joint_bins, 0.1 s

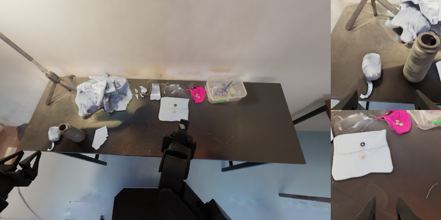R joints -8 11 39 -114 18 -52 77, 393 -145 122, 77 -19 -61, -24 -97 0, 20. L joints -31 -44 7 129 40 22 -33, 308 357 149, 87 1 -50, 1 -100 0, 55. Camera 229 -97 659, 43 2 -90, 1 -100 -2

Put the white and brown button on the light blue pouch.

done
